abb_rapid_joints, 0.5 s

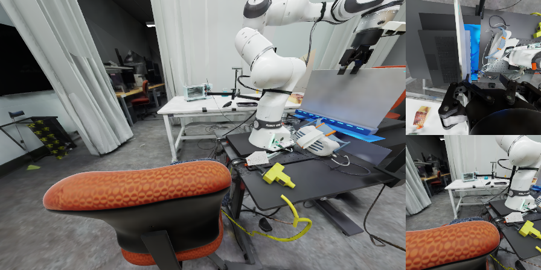R joints -74 55 -121 -133 45 92 -129, 30 -419 322, 2 2 -100, -7 100 2, 87. Camera -469 408 364, 87 -14 -48, -19 -98 -5
MoveAbsJ [-73.5,54.9,-121.4,-132.6,45.2,92.4,-128.8], vmax, fine, tool0;
g_MoveTo 87.2;

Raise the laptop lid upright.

MoveAbsJ [-77.8,52.6,-117.7,-129.0,45.3,94.8,-128.2], vmax, fine, tool0;
g_MoveTo 87.8;
